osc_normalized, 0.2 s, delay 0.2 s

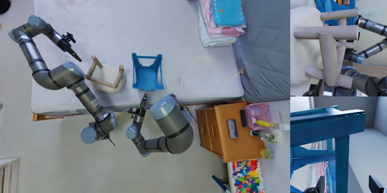R 227 -97 699, 89 -41 19, -19 4 98, 71. L 568 361 717, -77 -61 -18, -12 -15 98, 71. Camera 95 -31 1598, 13 -6 -99, -16 -99 4

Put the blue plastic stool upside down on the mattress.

[-0.096, -0.028, 0.076, 0.000, 0.000, 0.000, -0.62, 0.000, 0.000, 0.000, 0.000, 0.000, 0.000, -0.62]
